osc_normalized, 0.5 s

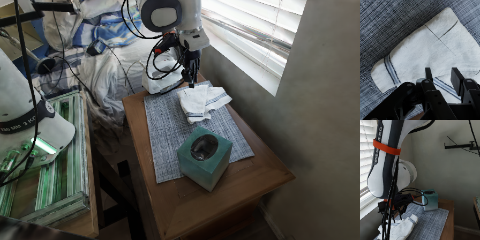R 511 48 115, 0 0 -100, 73 69 0, 31. Camera 276 -500 552, 18 66 -73, 91 -40 -13

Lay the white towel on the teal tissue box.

[0.018, 0.001, -0.092, 0.001, -0.004, 0.005, 0.28]
